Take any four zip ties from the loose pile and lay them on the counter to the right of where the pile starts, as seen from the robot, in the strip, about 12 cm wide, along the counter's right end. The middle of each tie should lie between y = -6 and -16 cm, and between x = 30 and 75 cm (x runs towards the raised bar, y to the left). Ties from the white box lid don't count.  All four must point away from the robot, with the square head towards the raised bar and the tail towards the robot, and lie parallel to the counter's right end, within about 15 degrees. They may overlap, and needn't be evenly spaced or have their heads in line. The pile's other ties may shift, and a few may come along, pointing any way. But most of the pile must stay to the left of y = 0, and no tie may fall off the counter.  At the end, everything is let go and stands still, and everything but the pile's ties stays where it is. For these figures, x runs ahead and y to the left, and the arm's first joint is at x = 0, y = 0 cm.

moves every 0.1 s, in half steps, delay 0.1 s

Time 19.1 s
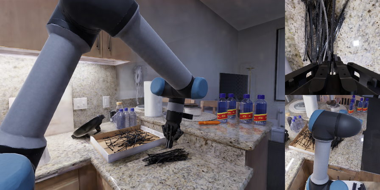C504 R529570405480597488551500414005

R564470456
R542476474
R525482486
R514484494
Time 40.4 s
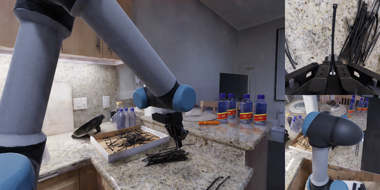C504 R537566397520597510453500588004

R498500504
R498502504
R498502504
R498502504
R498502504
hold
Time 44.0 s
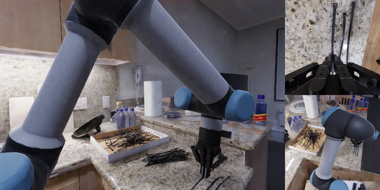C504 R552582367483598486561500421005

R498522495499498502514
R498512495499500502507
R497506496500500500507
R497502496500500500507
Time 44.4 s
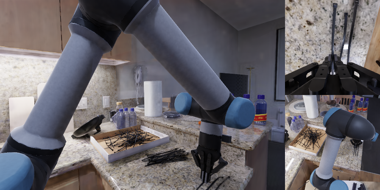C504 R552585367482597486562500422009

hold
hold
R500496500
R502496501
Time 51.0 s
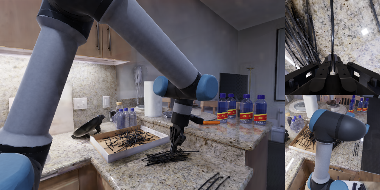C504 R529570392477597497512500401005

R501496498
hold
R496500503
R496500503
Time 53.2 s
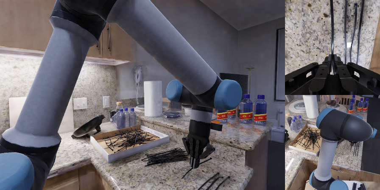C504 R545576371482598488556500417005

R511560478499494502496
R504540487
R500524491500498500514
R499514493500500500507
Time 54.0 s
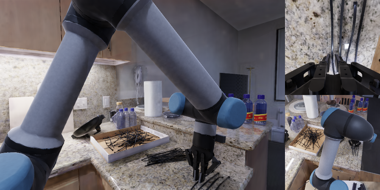C504 R547585368482598487560500420012

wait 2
R500482500
R499468502
R502440501
R506416501
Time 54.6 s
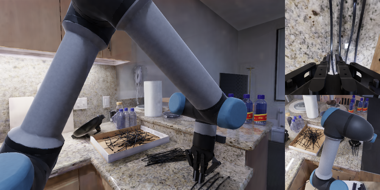C504 R546585367482597486560500420012

R518390500500500500540
R527370495500500500540
R534368495501500498540
R538370492501500498540
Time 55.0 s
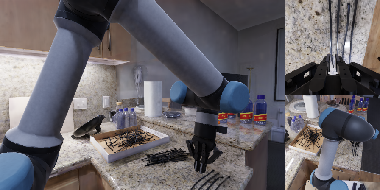C504 R548574367481597486560500420018

R535388493501500498540
R530406493501500498540
R522432495501500498533
R514454498501500498533
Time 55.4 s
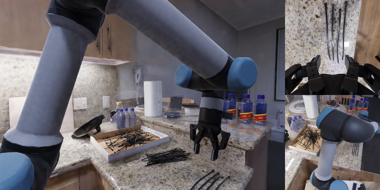C504 R552561366481597486560501420057

R509470500501500498522
R506480501501500498508
R504486502
R504492502
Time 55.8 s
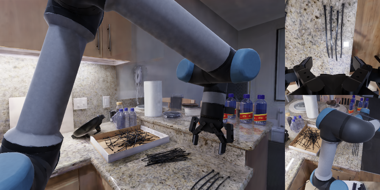C504 R553557366481597486560501420085

hold
hold
R499504502
R497506501
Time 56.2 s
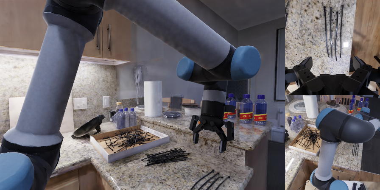C504 R553556366482597487560500420085

R497506501
R497506501
R497504501
R497504501
hold
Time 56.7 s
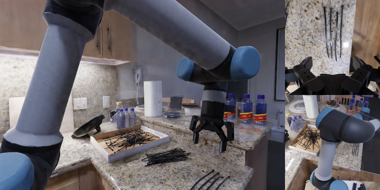C504 R553556366482597487560500420085

hold
hold
hold
hold
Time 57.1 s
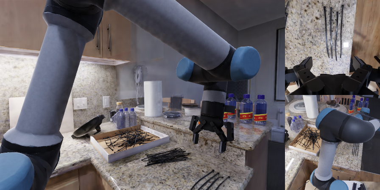C504 R553556366482597487560500420085

hold
hold
hold
hold
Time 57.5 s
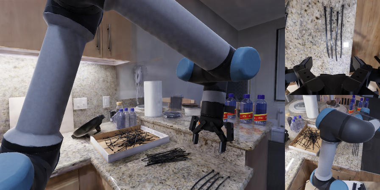C504 R553557366482597487560500420085

hold
hold
hold
hold
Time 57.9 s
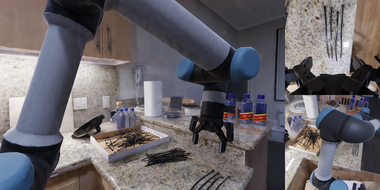C504 R553557366482597487560500420085

done
